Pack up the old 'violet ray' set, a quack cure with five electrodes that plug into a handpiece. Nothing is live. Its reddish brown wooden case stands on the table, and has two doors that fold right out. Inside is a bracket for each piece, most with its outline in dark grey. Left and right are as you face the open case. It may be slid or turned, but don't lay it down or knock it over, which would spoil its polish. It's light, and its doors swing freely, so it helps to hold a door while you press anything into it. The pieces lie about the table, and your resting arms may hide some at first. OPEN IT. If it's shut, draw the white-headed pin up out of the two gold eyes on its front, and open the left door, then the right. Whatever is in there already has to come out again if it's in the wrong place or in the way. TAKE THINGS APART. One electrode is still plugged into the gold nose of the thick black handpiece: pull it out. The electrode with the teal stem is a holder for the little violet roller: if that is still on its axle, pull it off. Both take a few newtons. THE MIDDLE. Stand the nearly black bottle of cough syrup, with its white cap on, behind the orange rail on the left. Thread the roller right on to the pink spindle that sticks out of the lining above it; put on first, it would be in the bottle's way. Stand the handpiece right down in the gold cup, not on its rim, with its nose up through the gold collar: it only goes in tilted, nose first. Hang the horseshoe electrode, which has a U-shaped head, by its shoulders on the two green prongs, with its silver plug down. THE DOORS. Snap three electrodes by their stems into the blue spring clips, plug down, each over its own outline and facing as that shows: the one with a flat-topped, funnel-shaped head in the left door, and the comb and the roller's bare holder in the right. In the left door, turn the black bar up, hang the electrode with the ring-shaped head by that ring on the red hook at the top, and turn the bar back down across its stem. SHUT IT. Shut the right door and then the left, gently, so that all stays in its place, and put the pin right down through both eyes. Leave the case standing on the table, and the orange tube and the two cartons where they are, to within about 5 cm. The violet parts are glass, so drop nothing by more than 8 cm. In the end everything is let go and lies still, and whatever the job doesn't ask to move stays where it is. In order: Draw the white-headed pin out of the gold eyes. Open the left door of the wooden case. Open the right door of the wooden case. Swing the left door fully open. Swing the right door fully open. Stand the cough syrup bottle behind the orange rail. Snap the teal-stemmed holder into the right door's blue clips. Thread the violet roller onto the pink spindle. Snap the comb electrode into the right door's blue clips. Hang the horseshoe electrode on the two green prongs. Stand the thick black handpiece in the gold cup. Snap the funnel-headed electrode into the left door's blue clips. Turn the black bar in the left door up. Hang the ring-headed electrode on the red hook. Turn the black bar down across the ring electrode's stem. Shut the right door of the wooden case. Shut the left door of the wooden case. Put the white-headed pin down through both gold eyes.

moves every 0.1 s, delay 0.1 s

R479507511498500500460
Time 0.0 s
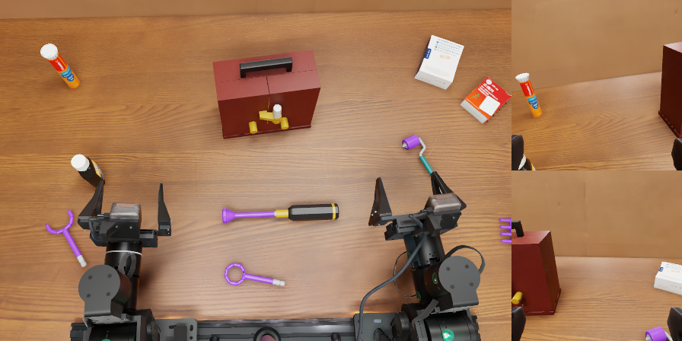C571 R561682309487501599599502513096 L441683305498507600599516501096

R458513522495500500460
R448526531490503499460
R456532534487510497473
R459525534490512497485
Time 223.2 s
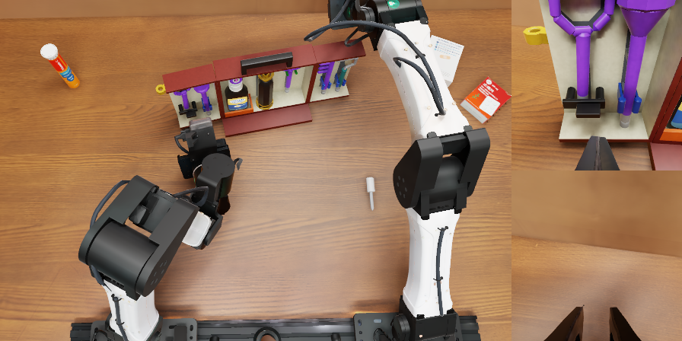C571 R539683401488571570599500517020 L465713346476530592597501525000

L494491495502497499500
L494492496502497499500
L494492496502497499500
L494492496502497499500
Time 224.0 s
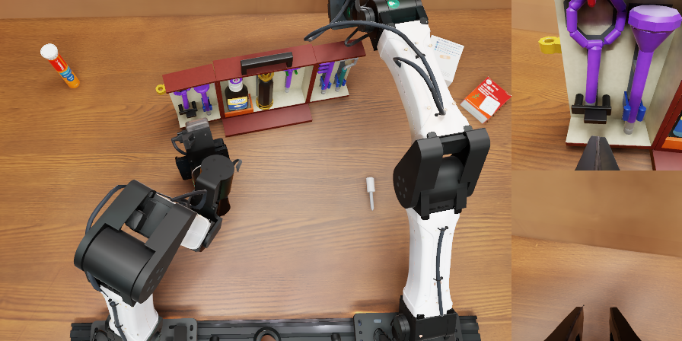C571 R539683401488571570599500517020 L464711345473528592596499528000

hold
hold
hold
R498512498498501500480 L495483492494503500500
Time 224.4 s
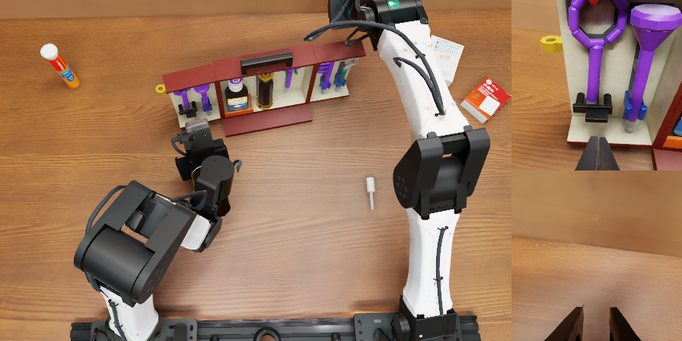C571 R539683401488571570599500517020 L464711344473528592596499528000

R496523496497502501480 L491466484489506500500
R495533495495502501500 L492430489492508495500
R494534493495501501500 L493413498495509492500
R494517495 L495415512493510491500
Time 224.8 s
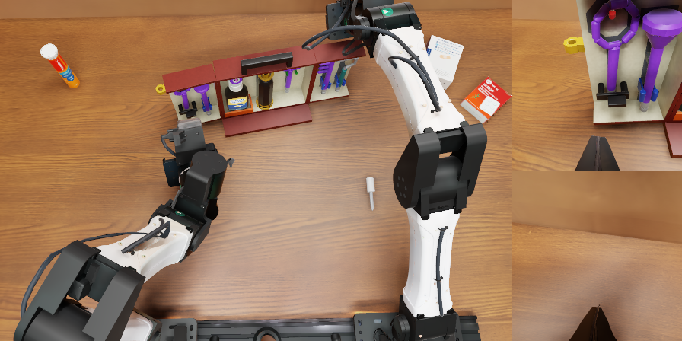C571 R540694400489574566599500517000 L458698336475546586597509523000

R496506494 L496422521490512491500
R497497491 L496447531484514492500
R499496487 L498465539480516493500
R506497483497501500500 L501475547479517494500
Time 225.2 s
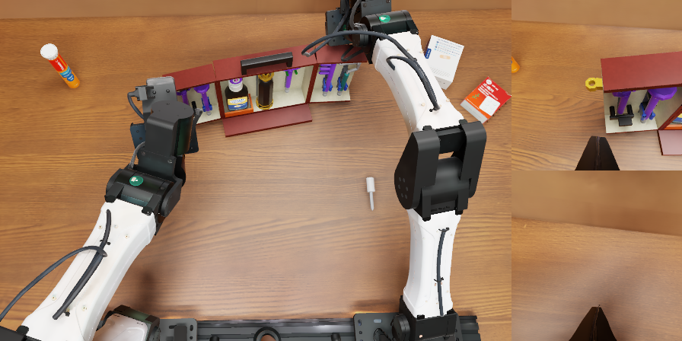C571 R541696399490574566599500516000 L453677342484563576599506516000

R512499482495501499500 L501479549479518494500
R514500482494501499500 L501485558482518494500
R513499482493500499500 L501492566484517493500
R515499481493500499500 L503510571486516494500
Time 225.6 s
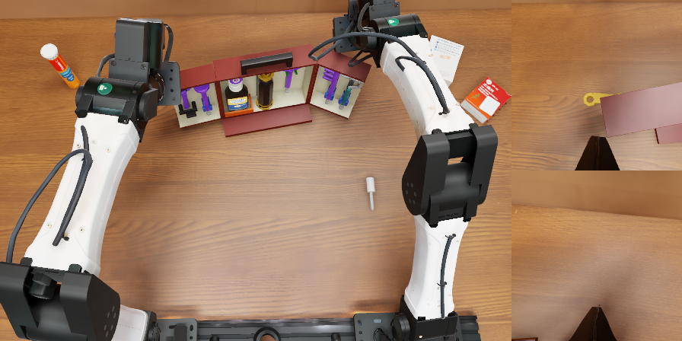C571 R545697393492579561599500514000 L450672357495582557600505503000

R517498480493500499500 L504522572487514495500
R516496477493499499500 L505527557491511497500
R515494476493499499500 L504527543496508497500
R509492474492498499500 L501516525499505498500
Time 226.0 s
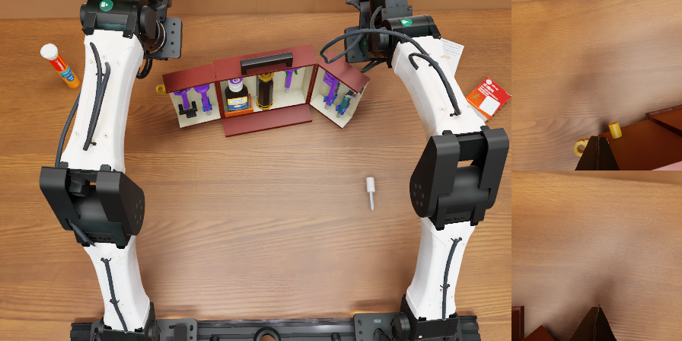C571 R551700386493585552599500513000 L452681375502590544600502493000

R506491472491498499500 L499507516500504498500
R501491472492498500500 L498503511501503498500
R498490472494497500500 L497505509501502498500
R494489473498497500500 L497508508
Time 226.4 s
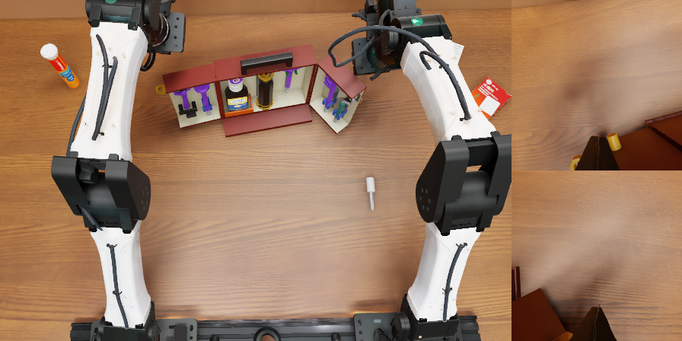C571 R553700376494591541599500514000 L452681377502589545600502491000

R490488474500496500500 L497508507
R488489475502497500500 L497508507
R488490476504499500500 L497507506
R484493474506498500500 L498506505
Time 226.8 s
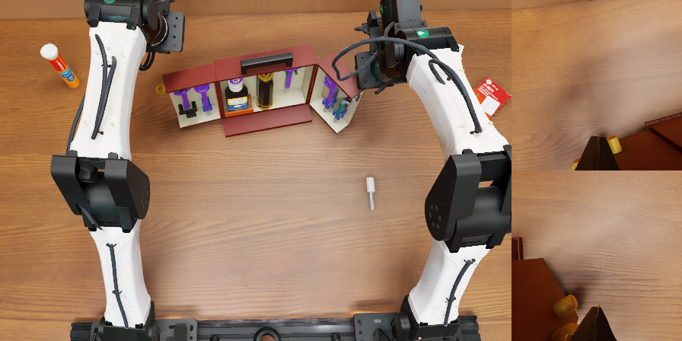C571 R553699367494591540599500515000 L452682378504590544600501490000

R482494474508498500500 L500501503
R480494475509497500500 L501497502
R479494476510497501500 L500496501
R477495477512497502500 L500497501
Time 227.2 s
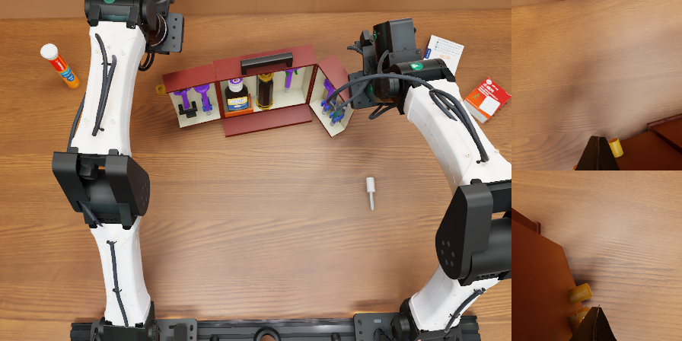C571 R548699359490587549598499520000 L452683379505589544599500490000

R476496478512497503500
R474496479512496503500
R473496481512496503500
R471497483512496504500
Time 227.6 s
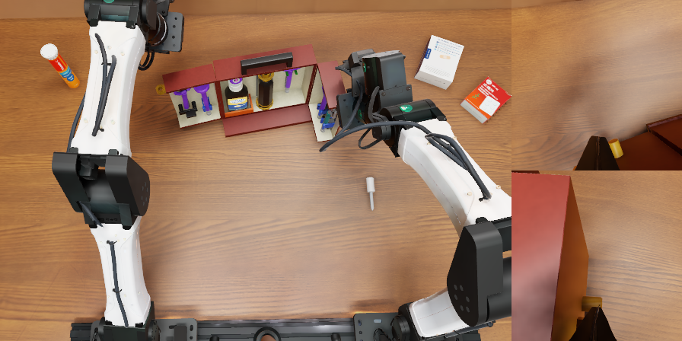C571 R540698353484577561596499526000 L452683379505589544599500490000

R470497486512496504500
R470498488512495504500
R470498489513495505500
R470505491510495504500
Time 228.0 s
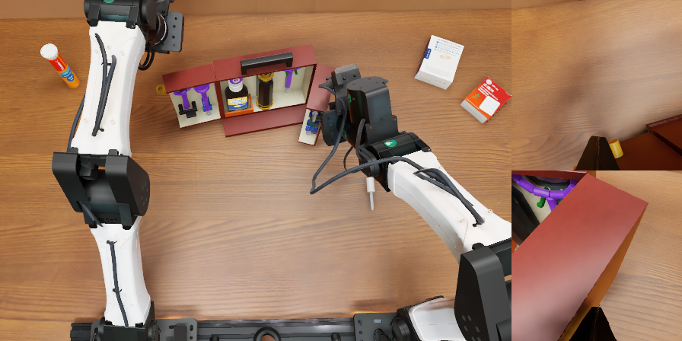C571 R531698350475565572594499533000 L452683379505589545599500490000

R468512493506495503500
R466503501504495502500
R464495509504495502500
R466496512502496502500
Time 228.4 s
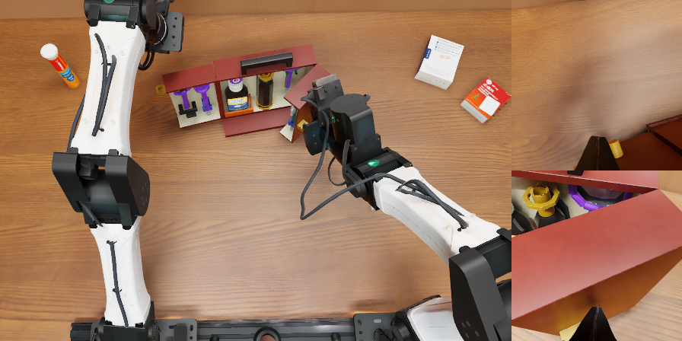C571 R521699349468559574592499540000 L452683379505589545599500490000

R466493515502496502500
R469493515501497501500
R471493516
R475493515501499502500
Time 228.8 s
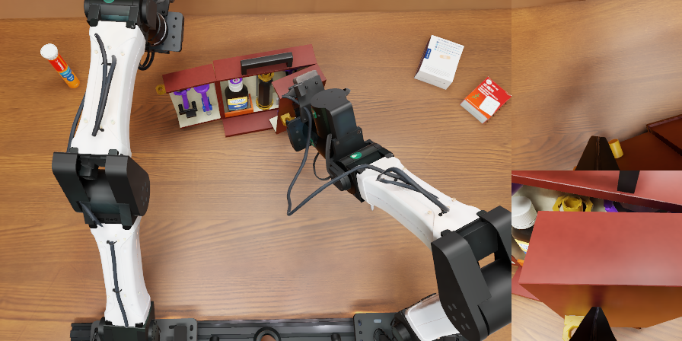C571 R513699352465559573589499545000 L452683379505589545599500490000

R478494515502499502500
R482495515
R483494516
R485494513
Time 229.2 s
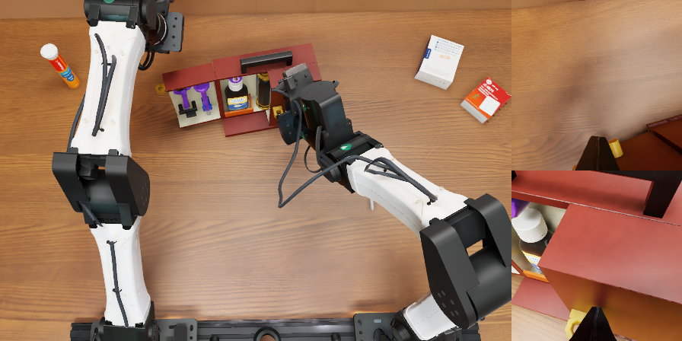C571 R510698355464558573589499546000 L452683379505589545599500490000

R487495510
R493496498
R498496489
R500496487
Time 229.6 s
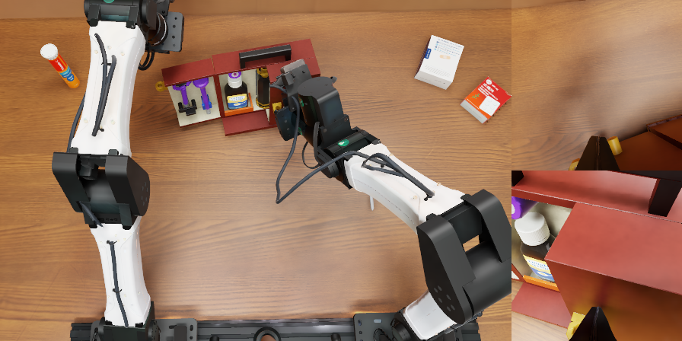C571 R510698355464558573589499546000 L452683379505589545599500490000

R501494487
R499489493
R499490495
R498493497
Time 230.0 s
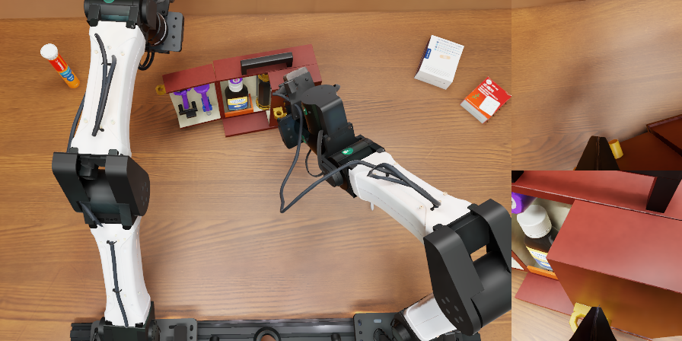C571 R511698352463558573589499546000 L452683379505589545599500490000

R497494498
R497495498
R497494498
R497494498
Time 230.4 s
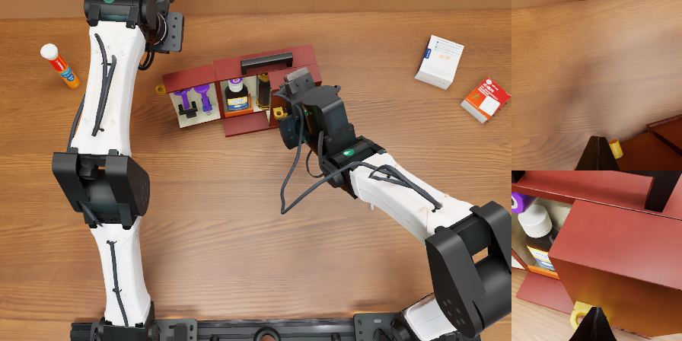C571 R511698352463558573589499546000 L452683379505589545599500490000

R497494499
R497497499
R498499500
hold
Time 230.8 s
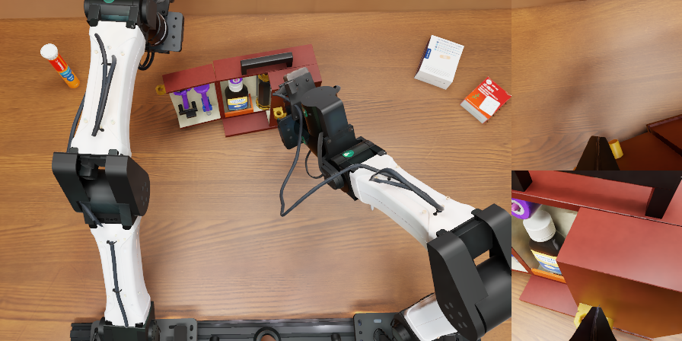C571 R510697352463557573589499546000 L452683379505589545599500490000

hold
hold
hold
hold
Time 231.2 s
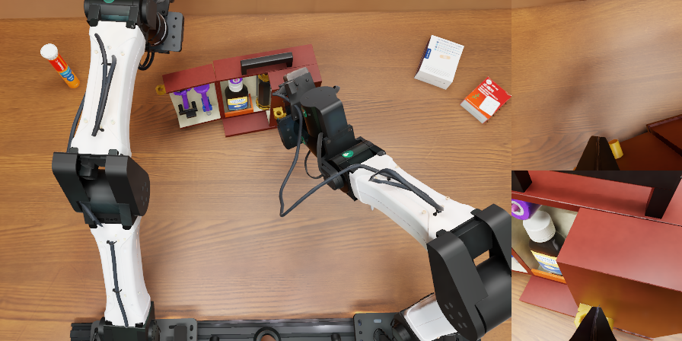C571 R510697352463557573589499545000 L452683379505589545599500490000

hold
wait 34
R502498487499500500537 L500506498
R505496473499500500537 L499513496501500499500
R517493473493503500521 L499523491
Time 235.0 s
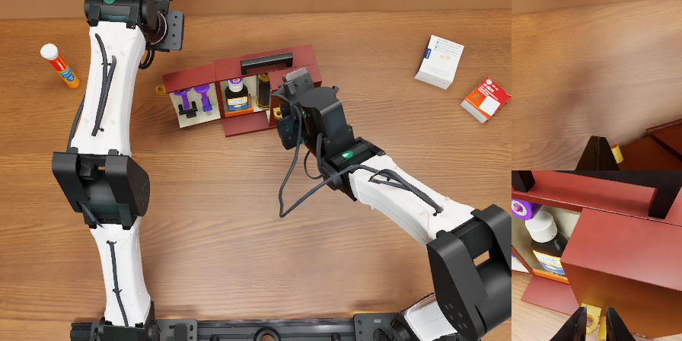C571 R509696349462557573589499546035 L452684381505588548599500490000

R529493479487507500500 L499528489498500499500
R536501486483510499500 L498528490
R537501491483511499500 L498529490498500499500
R537506491482512499500 L500520489
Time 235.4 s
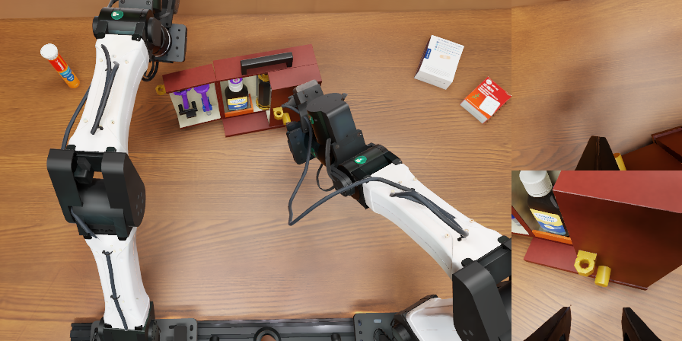C571 R519699340471573562591502540036 L452693380505587548599500490000

R536512490481511498500 L502511488
R536512489480511498500 L503502486
R536513489480511498500 L504497484500499500500
R535514489480511498500 L499499478497499501500
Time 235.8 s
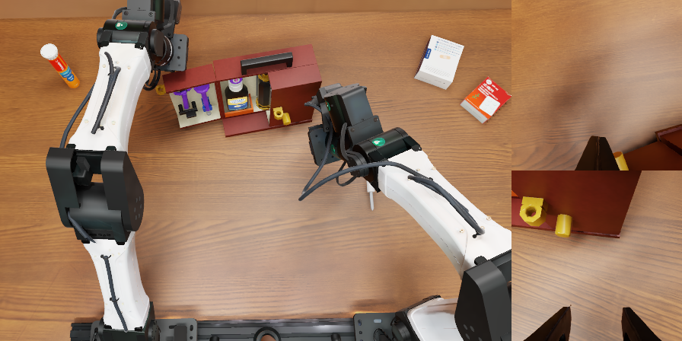C571 R531702335482587545596504529036 L452695377505588548599499490000

R536515488480511498500 L492501474494499501500
R536515488480510497500 L492503473492500501500
R536515487480509497500 L494504472491501500500
R538515487480510496500 L493504472493501500500
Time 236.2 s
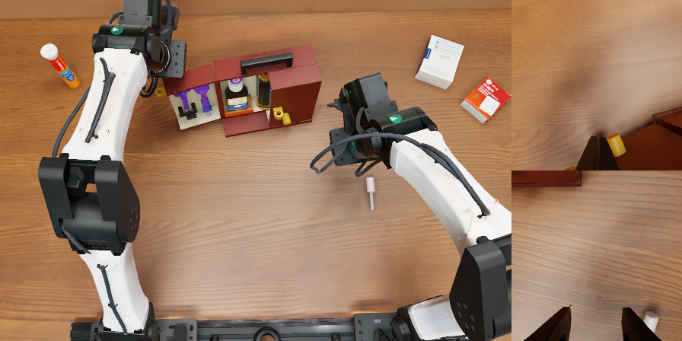C571 R543706330491597524598504518036 L451694371505590544600499490000

R540516486481511494500 L493503472496501500500
R537518486481510494500 L495504468497502500500
R535520485481509494500 L496504467498503499500
R525525487487506496500 L503506465498504499500
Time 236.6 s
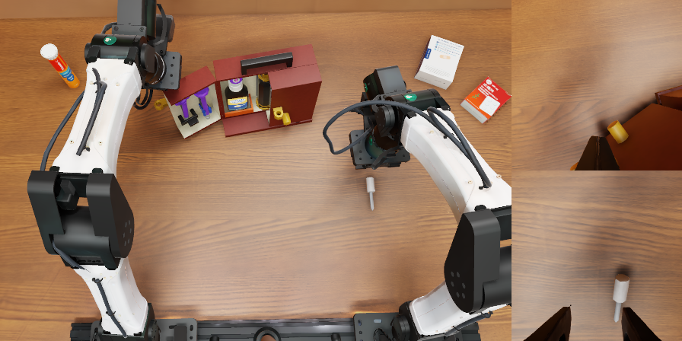C571 R554711325498600503600502506036 L450693363505591542599499490000

R516529487493503497500 L509507464497505499500
R510525485495501498500 L513508465498505499500
R510522480493501498500 L515509466500504498500
R509515484494501498500 L519510467502505498500
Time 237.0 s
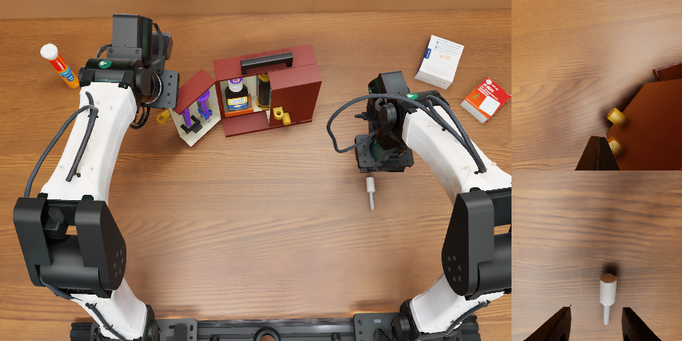C571 R556716324499600500600501504036 L450693354506590544599499489000

R508512488495501498500 L522510467503506497500
R508511489495501498500 L523511468505506497500
R508511489495501498500 L523512468506506497500
R508511489495501498500 L523512470507505498500
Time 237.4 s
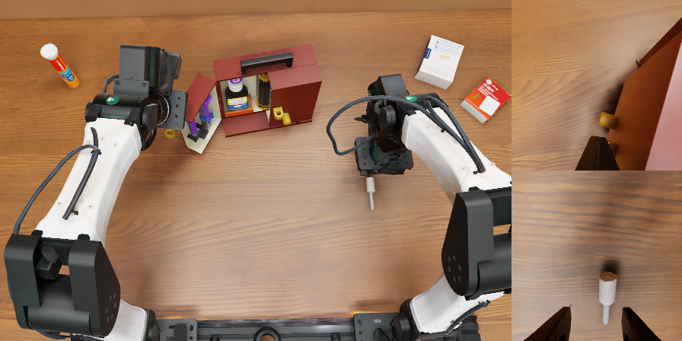C571 R556717323499600500600501504036 L456693347509584554599500483000

R508511489495501498500 L523512472507504498500
R507508491496501498500 L524512474508505498500
R505505494 L524513476508505497500
R503502497 L525513478508506497500
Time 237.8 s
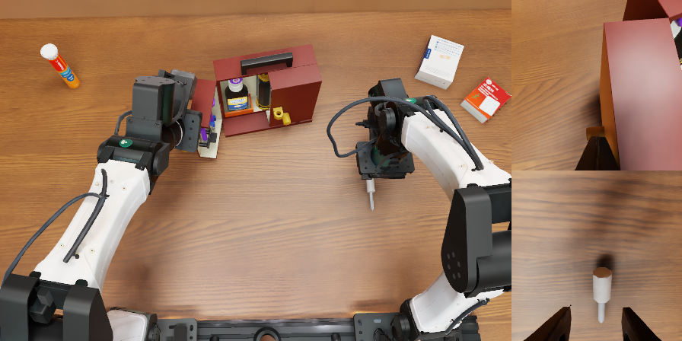C571 R557719321501600496600499503036 L464692341516574565597499477000

R502501498 L526514479508506497500
L527514481508506497500
L527514483508506497500
L526520486504506498500
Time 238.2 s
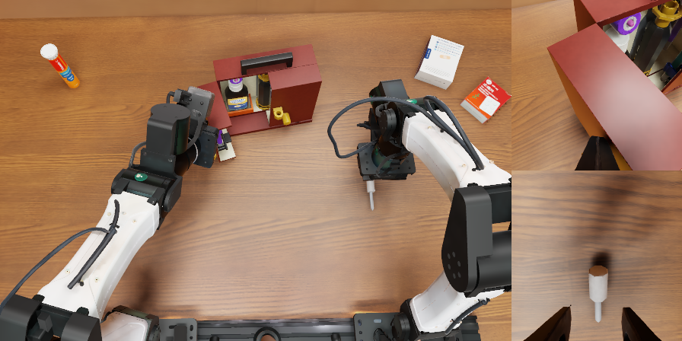C571 R558719321501600496600499503036 L473692339525561575595499469000

L526527488501506499500
L528518496500506499500
L530511503499505500500
L529509507498504500500
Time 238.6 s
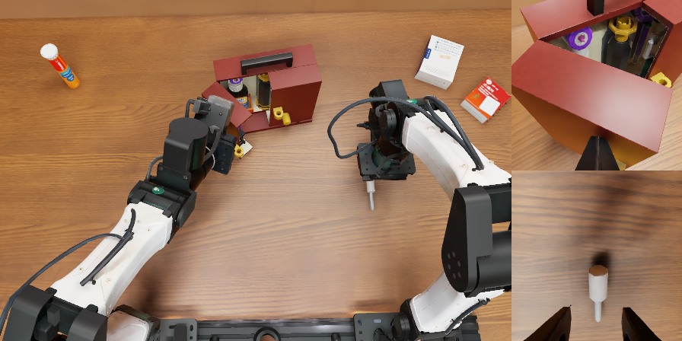C571 R558719321501600496600499503036 L483694338532556576592499462000

L529503512500504500500
L527504515
L526506516499502500500
L522508515497501501500
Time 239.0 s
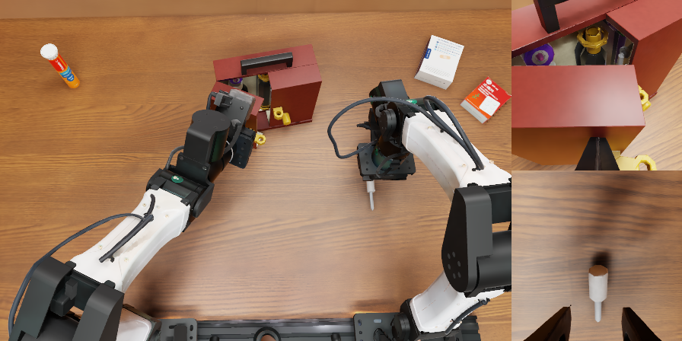C571 R558719321501600496600499503036 L491693343536555575591499458000

L518510513496501502500
L514510512495500502500
L513511512495500502500
L510511512495500502500
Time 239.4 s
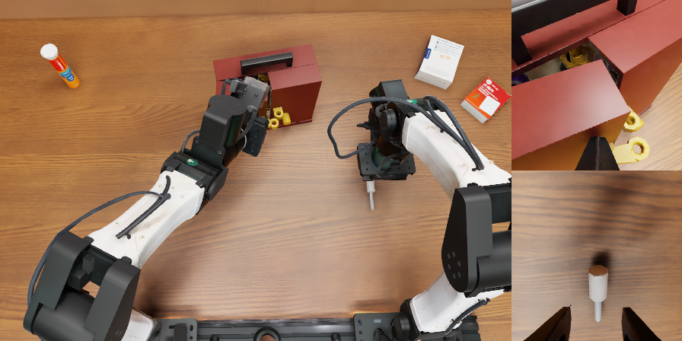C571 R558719321501600496600499503036 L496693348536557574590499457000

L508511511494499503500
L506511511494499503500
L505511511495499503500
L503511508496499502500
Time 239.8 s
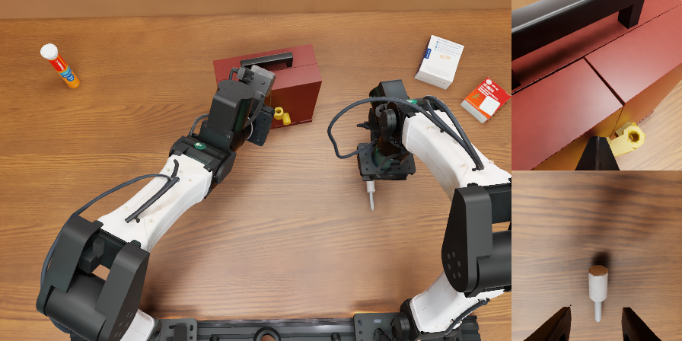C571 R558719321501600496600499503036 L498693352535560572590499457000

L502511505497499502500
L503510493498500501500
L504509482499502501500
L501509482
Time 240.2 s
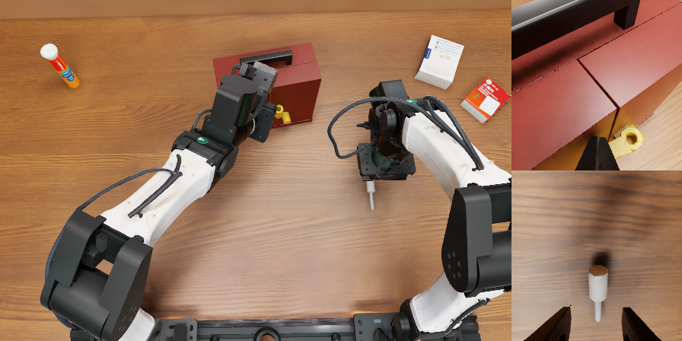C571 R558719321501600496600499503036 L499693352535561571590499456000

L499507485
L499506490
L499509491
L499510492
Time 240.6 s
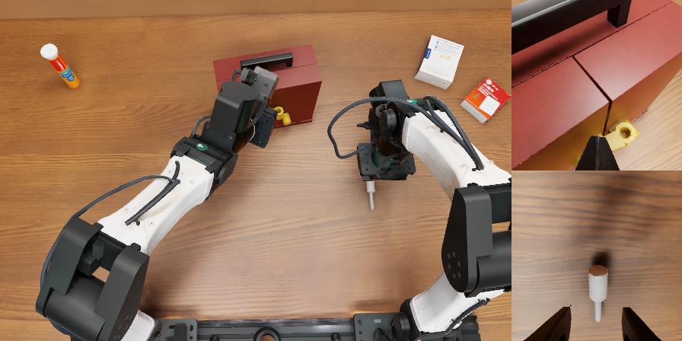C571 R558719321501600496600499503036 L499693350536560571590499456000

L499510492
L499510492
L500508493
L500504496
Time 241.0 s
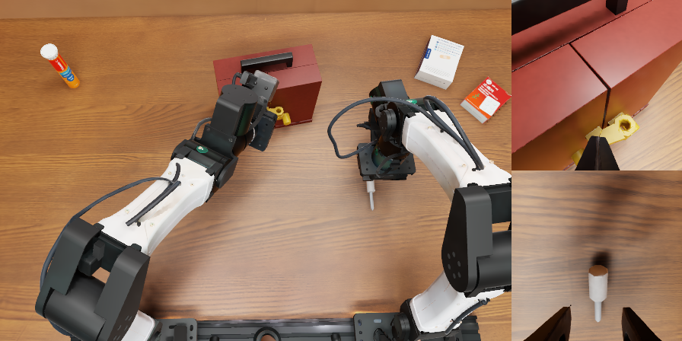C571 R558719321501600496600499503036 L499695348535562570590499456000

hold
hold
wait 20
R502511499 L500496487501500499500
R503523498 L500493473502501499500
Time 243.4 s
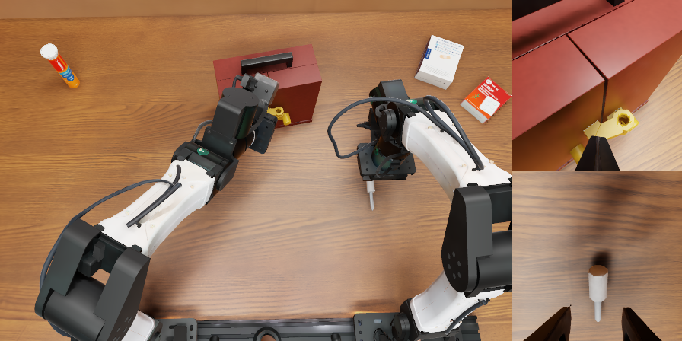C571 R558720321501600496600499503036 L499695347535562570590499456000

R503526497 L481488469507507496500
R502524496 L462484473512511492500
R501519498 L449487474514515491500
R500516499 L450491471514519492500
